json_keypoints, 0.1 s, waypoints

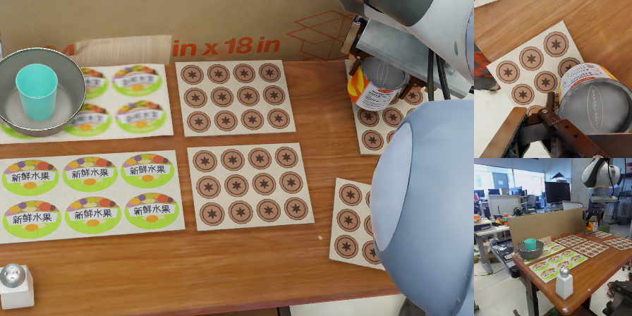R 665 -194 62, -2 2 -100, 47 88 1, 69. Camera 159 196 861, 43 -20 -88, -8 -98 19
{"arm": {"points": [667.5, -196.3, 182.2, 643.8, -233.2, 61.9, 685.6, -154.1, 62.7]}}

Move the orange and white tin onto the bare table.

{"arm": {"points": [596.0, -155.3, 194.6, 586.2, -178.5, 74.7, 603.5, -132.3, 74.6]}}
